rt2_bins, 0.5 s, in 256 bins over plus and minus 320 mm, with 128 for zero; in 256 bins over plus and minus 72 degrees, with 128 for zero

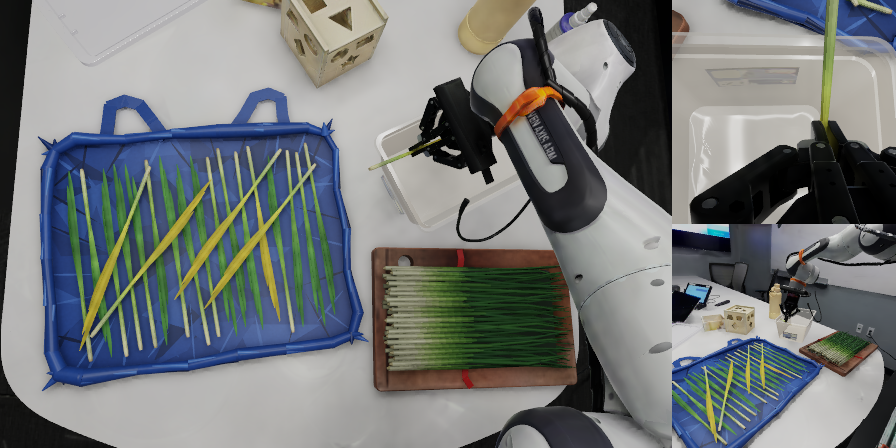R 704 -68 113, -9 43 -90, 90 42 11, 7. Camera 435 198 853, 17 -15 -97, -1 -99 15

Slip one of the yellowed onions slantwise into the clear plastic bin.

0 128 128 128 128 128 128 255
